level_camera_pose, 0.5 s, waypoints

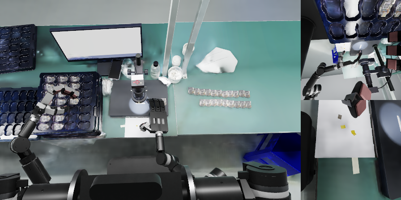R -8 1428 376, -84 27 47, 53 56 63, 117, tips -36 85 167, 68 209 226, 67 236 200, 67 255 168. L -422 1135 383, 87 -40 28, -16 -77 -61, 86, tips -26 -96 161, 0 -184 190, -5 -210 167, -5 -228 136. Camera 1466, 1 94 34, 100 -1 0
R498857344416527547553556563117t500500500i500500500m500500500r500500500 L394784346587460528484423439086t500500500i500500500m500500500r500500500

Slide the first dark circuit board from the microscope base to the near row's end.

R499857344416527548554556563117 Lt501500500
